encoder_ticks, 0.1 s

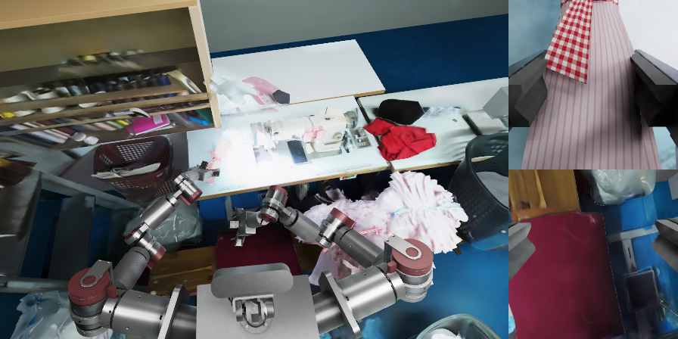R joints 157 -106 -119 -71 30 102 -23, 326 73 106, 23 40 -89, 97 -10 21, 81. L joints 31 89 -46 -48 -22 55 -29, 677 164 54, 61 -27 -75, -40 -92 0, 49. Camera -120 -11 1279, 53 -2 -85, -9 -100 -3
3832,845,692,1240,2384,3203,1783,81,2398,3065,1527,1504,1803,2677,1716,49

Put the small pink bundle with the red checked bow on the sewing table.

3831,841,689,1242,2383,3203,1784,83,2398,3067,1529,1511,1802,2671,1718,8
